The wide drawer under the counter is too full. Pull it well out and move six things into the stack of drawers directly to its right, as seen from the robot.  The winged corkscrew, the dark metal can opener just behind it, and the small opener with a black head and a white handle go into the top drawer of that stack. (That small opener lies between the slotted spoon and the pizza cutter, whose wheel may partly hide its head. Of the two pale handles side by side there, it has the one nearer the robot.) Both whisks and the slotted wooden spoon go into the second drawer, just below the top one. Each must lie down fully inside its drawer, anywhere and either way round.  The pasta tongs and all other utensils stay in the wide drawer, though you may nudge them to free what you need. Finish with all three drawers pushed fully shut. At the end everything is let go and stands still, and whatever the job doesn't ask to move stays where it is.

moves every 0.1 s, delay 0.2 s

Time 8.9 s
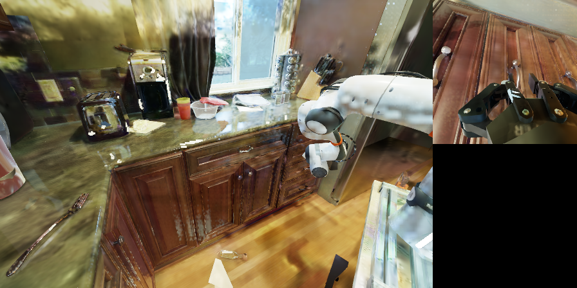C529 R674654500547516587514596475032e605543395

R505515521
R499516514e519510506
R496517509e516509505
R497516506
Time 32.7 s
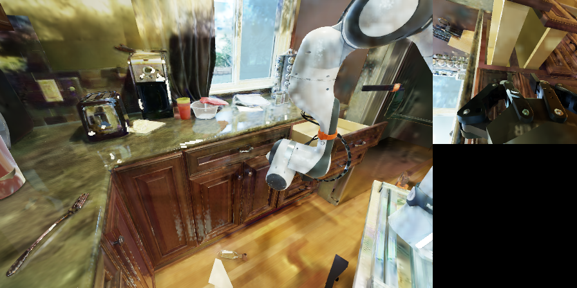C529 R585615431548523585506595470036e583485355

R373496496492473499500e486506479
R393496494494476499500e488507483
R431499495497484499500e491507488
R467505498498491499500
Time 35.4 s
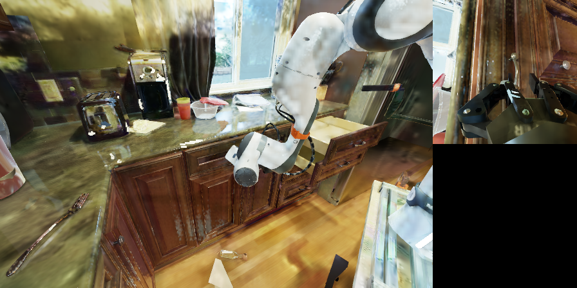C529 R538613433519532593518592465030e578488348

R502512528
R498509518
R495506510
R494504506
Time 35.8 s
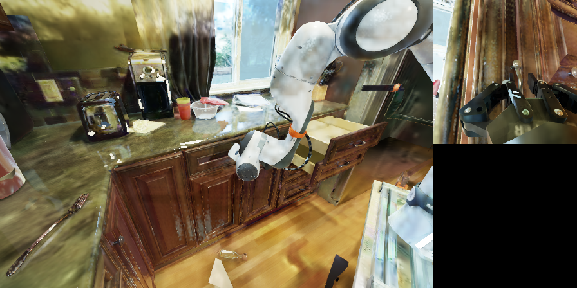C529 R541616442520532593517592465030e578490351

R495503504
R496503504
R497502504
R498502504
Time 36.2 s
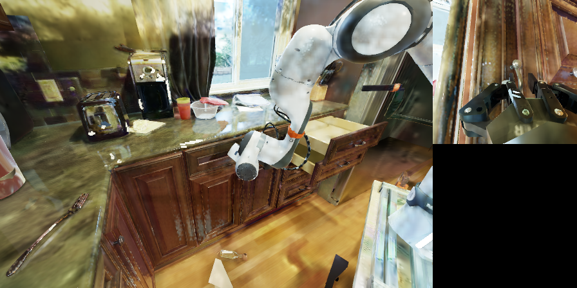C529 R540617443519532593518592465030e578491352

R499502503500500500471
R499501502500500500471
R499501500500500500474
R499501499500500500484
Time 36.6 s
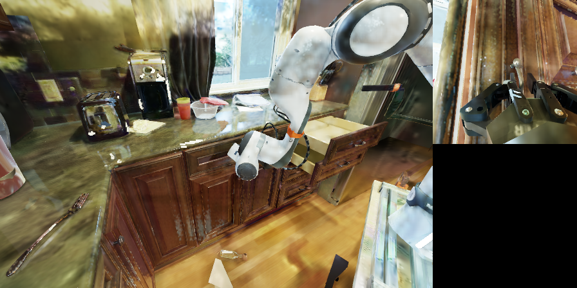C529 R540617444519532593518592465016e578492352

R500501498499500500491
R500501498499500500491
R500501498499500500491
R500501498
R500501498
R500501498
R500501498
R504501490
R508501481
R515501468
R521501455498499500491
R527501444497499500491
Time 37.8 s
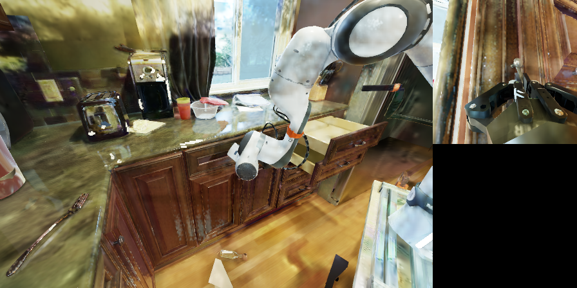C529 R540617444519531593518592465010e578491352

R530501436496499500491
R532501433495499500491
R532501432495499500491
R526501445495500500491
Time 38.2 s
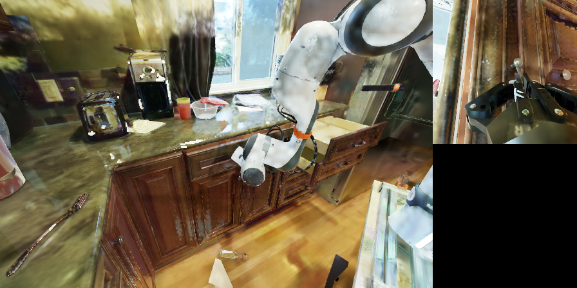C529 R545617433518532593519592465010e579487349

R526501445495500500491
R526501445495500501491
R527501442495500501491
R523501451496501501491
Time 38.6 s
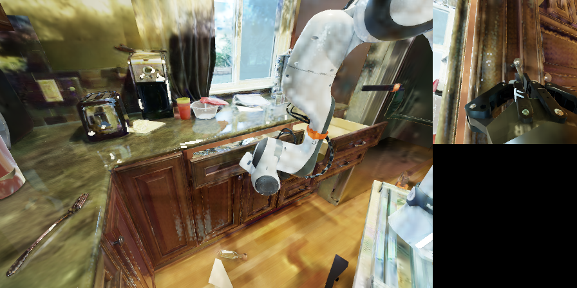C529 R551617421516535592521590462010e581482345

R524501448496501501491
R525501446496500501491
R527501442496500501491
R523501451496500501491
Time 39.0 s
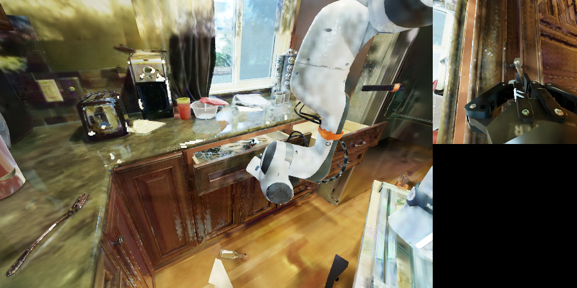C529 R556617410516537592521589460010e583479342

R524501448496500501491
R525501447495500501490
R526501444495500501490
R522501452496500501490
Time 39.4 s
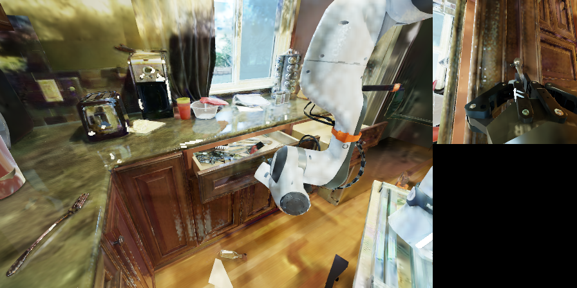C529 R561617399515539591522588459010e585476338

R523501450496500501490
R524501449496500501490
R525501445495500501490
R521501454496500501490
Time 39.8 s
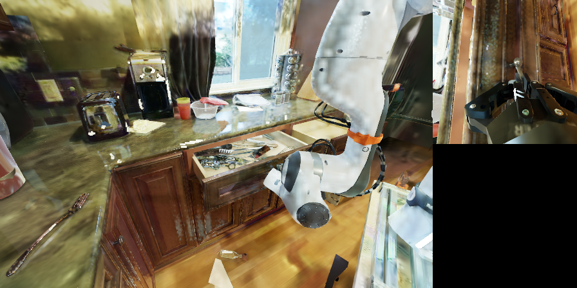C529 R566617390515540590523587457010e586474335

R522501452495499501490
R523501450495499501490
R524501447495499501490
R520501455496500501490
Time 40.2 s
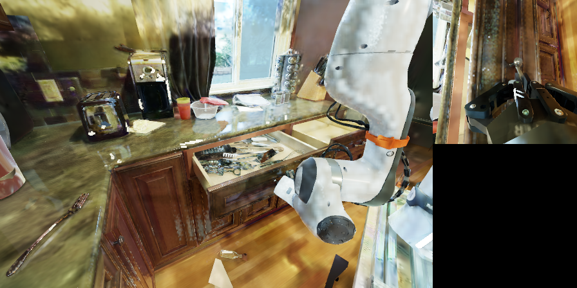C529 R572617378514543589524586455010e588472330

R521501453496500501490
R522501452496499501490
R523501449496499501490
R519501457496499502490
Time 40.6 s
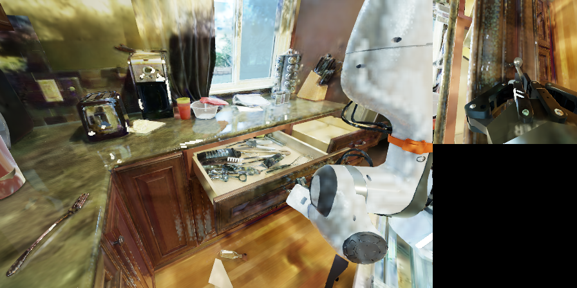C529 R577617367514545588525584453011e589470326

R520501455496499502490
R521501454496499502490
R522501450496500501490
R518501458496500501490
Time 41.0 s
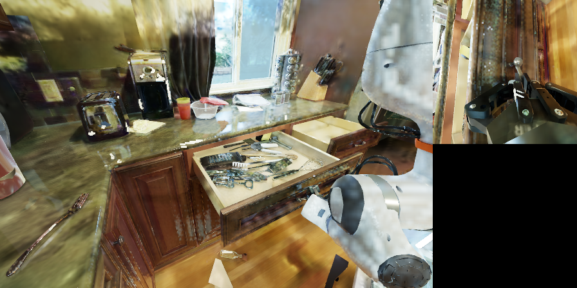C529 R582617356513547587526583451011e590469322

R515501465497500502490
R511501473498500502490
R507501481498501502490
R505501486
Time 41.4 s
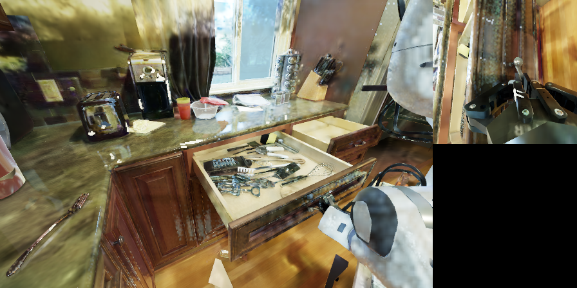C529 R587617347513549586527582450011e591468318

R503501489
R503501490
R503501490
R503501490
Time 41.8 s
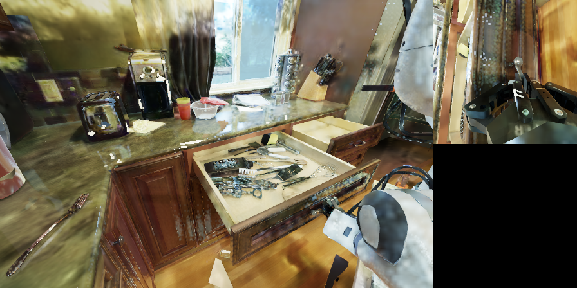C529 R587617345513549586527582450011e591468317

R501501494
R499501497
R499501497499501502526
R499501497499501502526
R499501497499501502525
R500497502501501501516
R502495505502500501506
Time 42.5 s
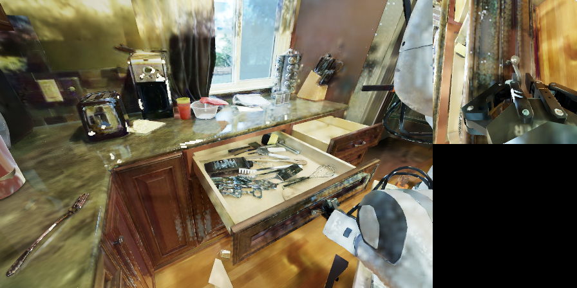C529 R586618343513552585526581447030e591468317

R503494506
R503494506
R503494505
R503495504
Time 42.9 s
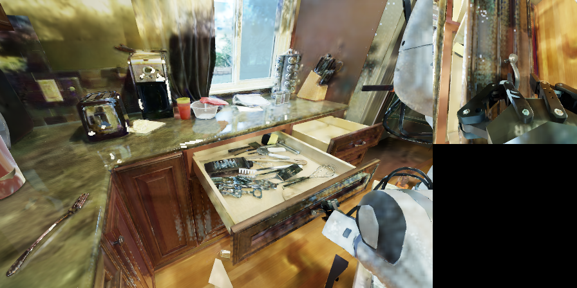C529 R586618344513552585525581447036e591468317

R502495503
R501496502
R500497501
R497488484
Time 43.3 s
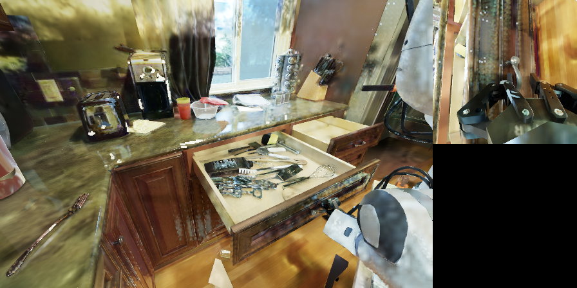C529 R587617345512550585525582448036e592468317

R495479466
R494465457496500498500
R492454455491498496500
R491446460487497494500
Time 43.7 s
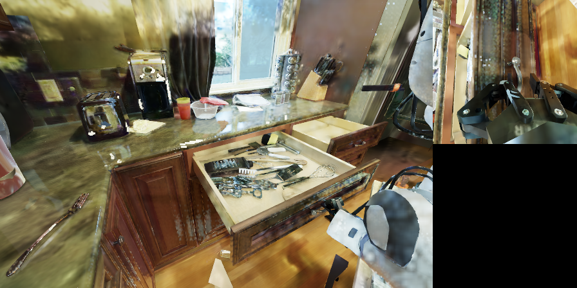C529 R587613339513551585524582448036e598464315

R492441467485497494500
R494440471483497494500
R495441472482496495500
R496443471482495496500
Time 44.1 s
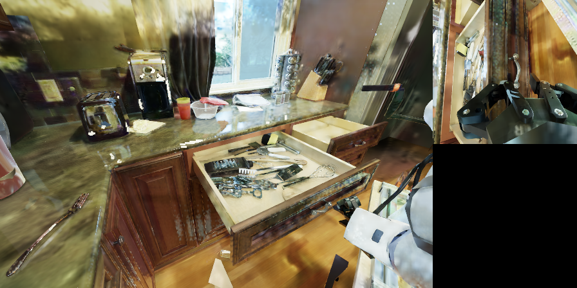C529 R585598326516559579529574439036e620455314

R496444469482495496500
R498460479488496497500
R499476489493497497500
R501491497496498497500
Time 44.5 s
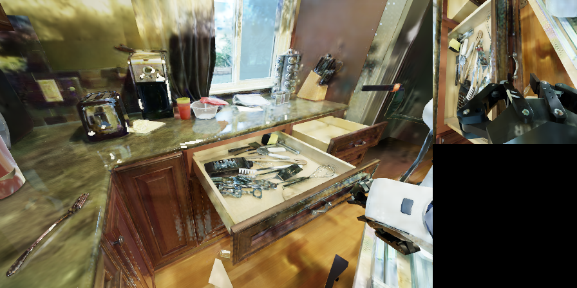C529 R584584318516570570532563429036e644451315

R503501500498499496500
R503503499498500496500
R502503498498500496500
R500503497498500497500
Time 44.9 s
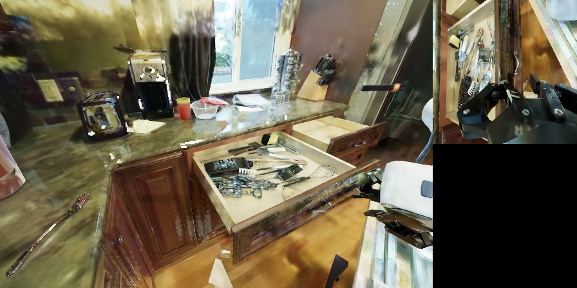C529 R584579318514572568534561428036e653451316

R499502497
R498502497
R498501497
R497501497
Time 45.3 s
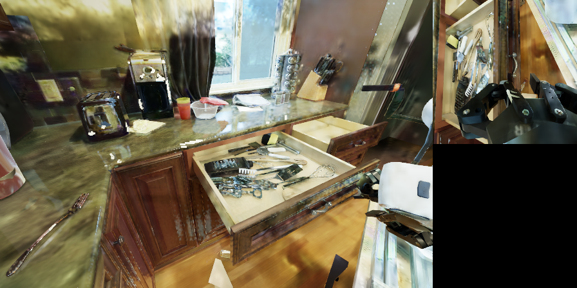C529 R584580317516573567535559428036e653451316

R497500498
R497500498
hold
hold
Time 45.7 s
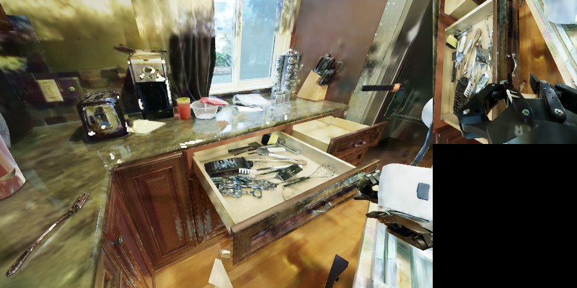C529 R584580317516573567536559427036e652451316

hold
hold
hold
hold
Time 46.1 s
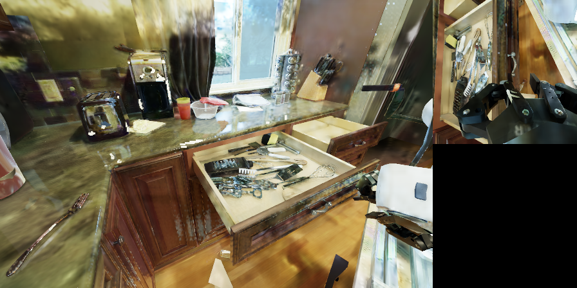C529 R584580317517573566535558427036e651451316

R497501498498501499500e497500500
R489504491492504497500e485498502
R474508484483509494500e468497504
R453512482473515492500e448498508
R429516490467520492500e429500512
R407519510464524494500e414505516
R391523539466526499500e405511521
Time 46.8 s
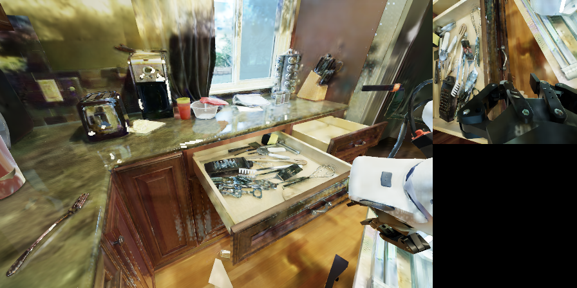C529 R573582312526585546528539412036e642451319

R385528574471527504500e404518525
R418524561482519503500e428517517
R425524580488517505500e434521518
R433522592492516508500e442523520
